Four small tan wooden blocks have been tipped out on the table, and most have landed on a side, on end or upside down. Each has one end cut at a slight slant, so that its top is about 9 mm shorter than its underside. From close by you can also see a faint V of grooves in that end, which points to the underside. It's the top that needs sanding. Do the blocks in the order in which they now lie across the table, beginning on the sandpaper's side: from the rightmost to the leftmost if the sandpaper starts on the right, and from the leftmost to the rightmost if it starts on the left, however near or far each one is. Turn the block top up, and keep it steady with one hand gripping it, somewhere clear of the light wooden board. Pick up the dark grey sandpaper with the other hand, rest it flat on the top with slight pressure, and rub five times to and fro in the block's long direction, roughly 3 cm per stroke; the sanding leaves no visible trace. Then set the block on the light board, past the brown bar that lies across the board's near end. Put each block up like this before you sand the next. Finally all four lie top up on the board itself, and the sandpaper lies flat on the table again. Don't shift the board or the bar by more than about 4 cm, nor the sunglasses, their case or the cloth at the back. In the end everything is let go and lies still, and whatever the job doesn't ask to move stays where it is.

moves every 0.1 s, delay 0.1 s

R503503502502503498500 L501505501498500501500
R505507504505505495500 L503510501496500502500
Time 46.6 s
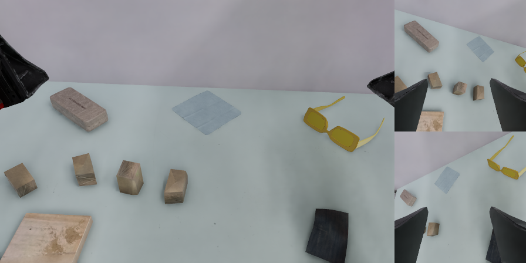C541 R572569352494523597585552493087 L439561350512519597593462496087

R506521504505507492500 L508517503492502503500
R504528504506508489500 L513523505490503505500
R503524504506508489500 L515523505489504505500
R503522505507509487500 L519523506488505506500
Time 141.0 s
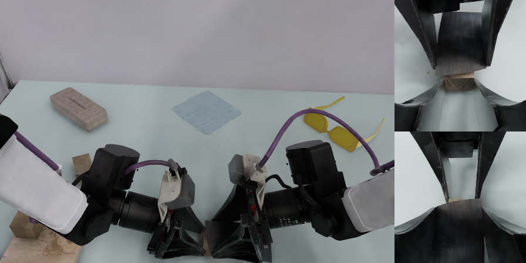C541 R508629331405530499501506600061 L507632333596529496496500400038

R526503502498507498490
R532504502496509498490
R535505502496510497490
R518504502497506497490
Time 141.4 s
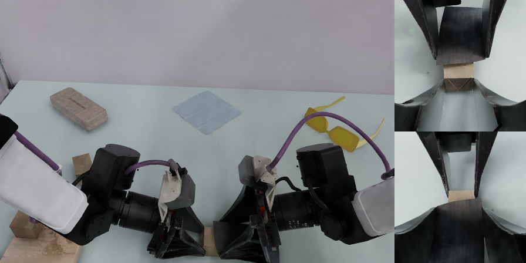C541 R512630331404529502505507600061 L507632333596529496496499400038

R502502500499501498490
R488501500500497498490
R481500500501495498490
R474499501502493499490
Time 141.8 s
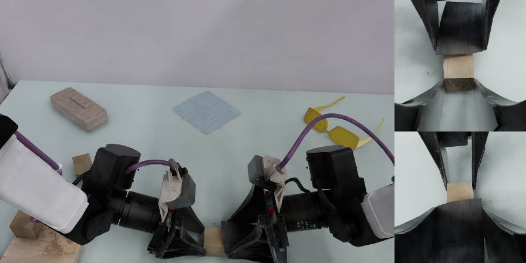C541 R514630331405530504506508599061 L507632333596529496496499400038

R471498500503492499490
R490500503501497499490
R506501503500502499490
R519502504499505498490
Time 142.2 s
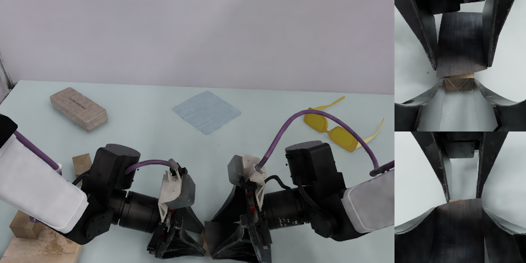C541 R507630331405530499500506600061 L507632333596529496496499400038

R526503503498507498490
R533504503496510497490
R535504503496511497490
R518503502498506497490
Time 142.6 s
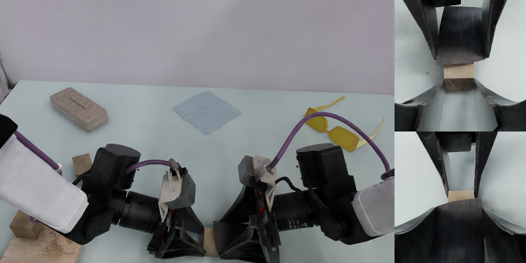C541 R512630331404530503505507600061 L507632333596529496496499400038

R501502501499500498490
R488501501500496498490
R480500501501494499490
R474499501503493499490
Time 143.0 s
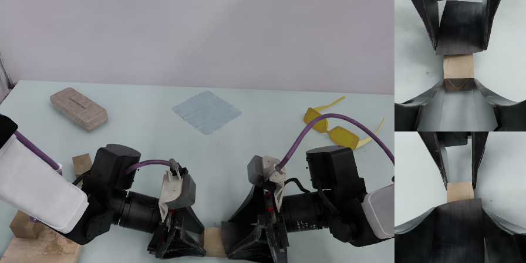C541 R514630331405530504507508599061 L507632333596529496496499400038

R472498501503492500490
R489499502502497499490
R505500504500501499490
R519502504499505498490
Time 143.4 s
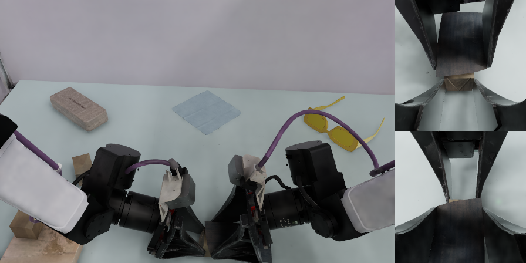C541 R507630331405530499501507600061 L507632333595529496496498400038

R526503503498507498490
R533504503497509498490
R535504503497511497490
R518503502498506498490
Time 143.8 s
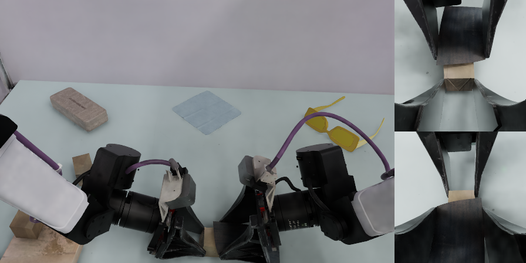C541 R512630331404529502505508600061 L507632333595529496496499400038

R501502501500501498490
R487501501501496498490
R480499501502494499490
R473499502503493499490
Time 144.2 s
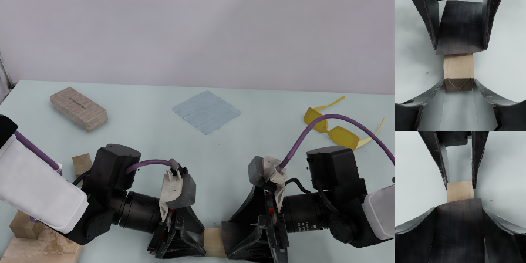C541 R514630331405530504507508599061 L507632333595529496496498400038

R472498501503492500490
R490499503502497499490
R500500500500500500490
R500500500
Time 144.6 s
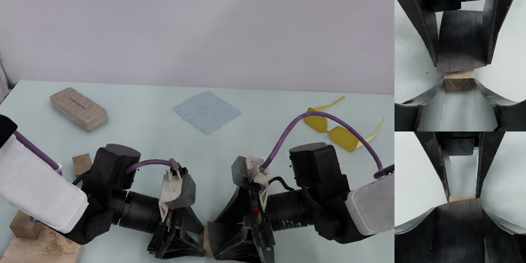C541 R509630331405530500502507600061 L507632333595529496496498400038

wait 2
R503495501
R504490501
R510483501
R515477500
R517476502
R515477505503500502490
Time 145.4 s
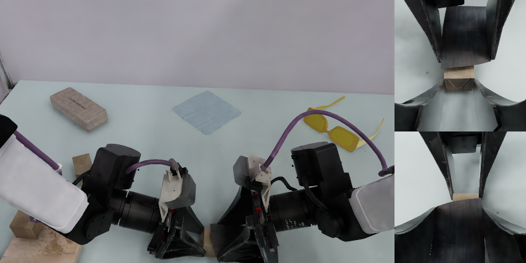C541 R511629330405532499503509600061 L507632333595529496496498400038

R512480504503499502490
R509481503503498503490
R509480503503498503490
R506479505504498504490
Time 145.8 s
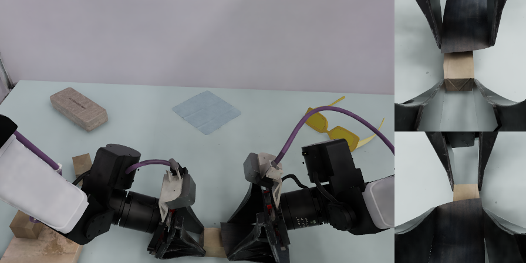C541 R515628329406533500504511599061 L507632333595529496496498400038

R503479505504497504490
R501480505505497504490
R500480505504497504490
R500480505504498505490
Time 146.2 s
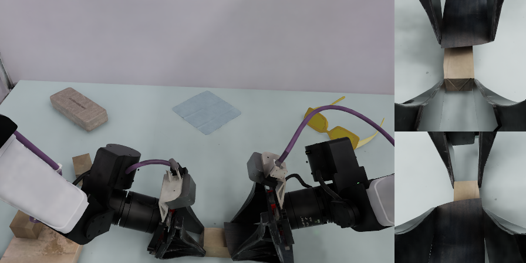C541 R516627329406534500504510599061 L507632333595529496496498400038

R500480505504498505490
R500482505504498504490
R499487505503499503490
R499494502
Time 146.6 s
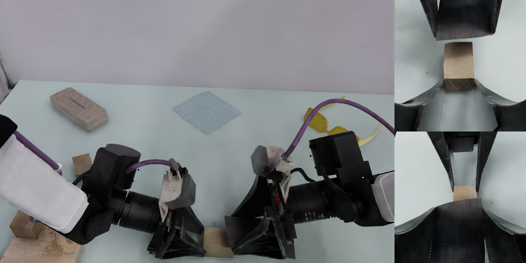C541 R516623330405530500502508600061 L507632333595529496496498400038

hold
R501503499
R501503500
R501503500
R501503500
R501503500
R501503500
R501503500
R500503499
R500503499
R500503499
R500503499
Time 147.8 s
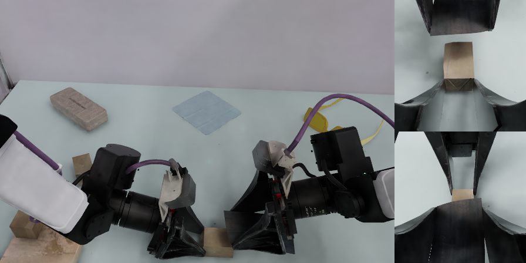C541 R515622331404529499501506600061 L507632333595529496496498400038

R501503499
R501503499
R500502499
R500502499
hold
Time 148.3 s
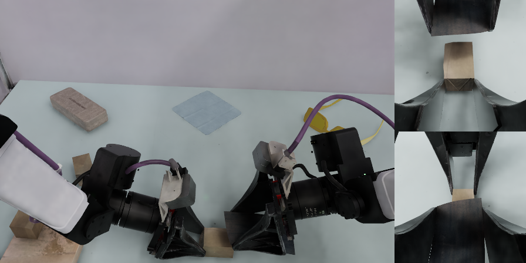C541 R515622331404529499501506600061 L507632333595529496496499400038

hold
hold
R498498502502501499490
R496495502503502499490
R495499502503502499490
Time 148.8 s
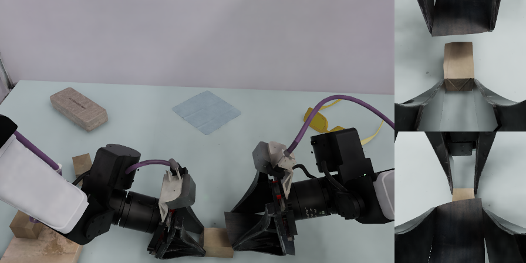C541 R516622331404530500502507600061 L507632333595529496496499400038

R495501501503501500490
R494501501504501500490
R493503500504500500490
R494505500
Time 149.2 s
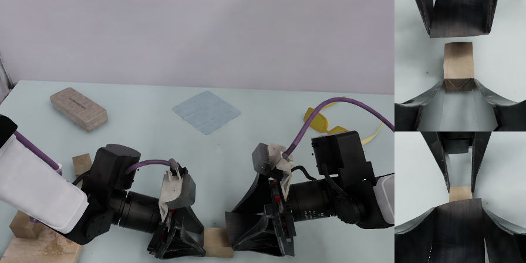C541 R516623331405531503505506600061 L507632333595529496496499400038

R495506500
R496507500
R496509499
R496507499
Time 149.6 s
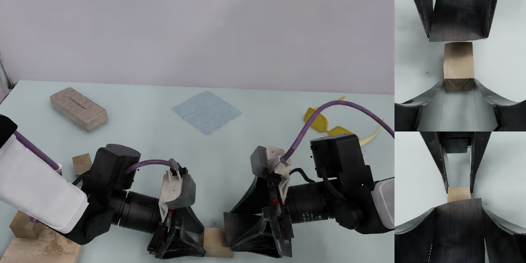C541 R515625332405530504505503600061 L507632333595529496496499400038

R496505499
R496503498
R497503498
R497503497
